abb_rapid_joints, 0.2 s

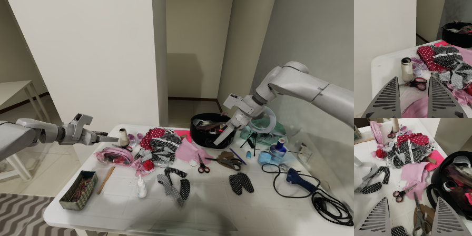R joints -6 -56 -54 -98 20 -63 67, 456 -184 191, 22 42 -88, 88 -47 0, 119. L joints 63 59 -2 -90 -35 38 -41, 501 390 136, 70 -40 -59, -50 -87 -1, 79. Base. Camera -119 28 616, 87 0 -50, 1 -100 1
T_ROB_R: MoveAbsJ [-6.0,-55.5,-54.4,-98.0,20.0,-62.8,66.8], vmax, fine, tool0;
T_ROB_R: g_MoveTo 119.0;
T_ROB_L: MoveAbsJ [63.3,58.6,-2.2,-90.0,-35.2,38.2,-40.7], vmax, fine, tool0;
T_ROB_L: g_MoveTo 78.8;
Set_base [0.0,0.0,0.0];

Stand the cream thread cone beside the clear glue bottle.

T_ROB_L: MoveAbsJ [62.9,57.4,-2.2,-90.0,-35.2,38.8,-38.7], vmax, fine, tool0;
T_ROB_L: g_MoveTo 80.7;
Set_base [-0.2,-0.1,0.0];
